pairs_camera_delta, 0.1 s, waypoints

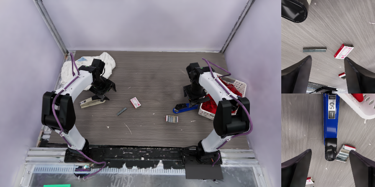R 270 39 952, 21 46 86, 25 83 -50, 68. L -173 4 981, 14 34 93, 56 -80 21, 56. Camera 948, -1 -50 -86

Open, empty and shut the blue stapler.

R: position x=+1 y=-1 z=+0 rotation rx=-0.2 ry=+0.5 rz=+0.4 grip=+1 | L: position x=+32 y=-11 z=+0 rotation rx=+8.9 ry=+11.0 rz=+10.8 grip=+1
